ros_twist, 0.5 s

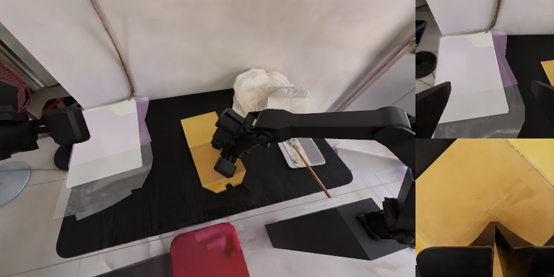R 320 -5 32, 22 28 -93, 78 -62 0, 0. L 349 382 279, 75 -3 -66, -3 -100 1, 86. Camera 84 117 530, 54 -13 -83, -23 -97 1

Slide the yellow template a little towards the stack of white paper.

right_twist: {linear: {x: 0.000, y: 0.000, z: -0.015}, angular: {x: 0.00, y: 0.00, z: 0.00}}
right_gripper: {position: 0.000}
left_twist: {linear: {x: 0.000, y: 0.000, z: 0.000}, angular: {x: 0.00, y: 0.00, z: 0.00}}
left_gripper: {position: 0.086}
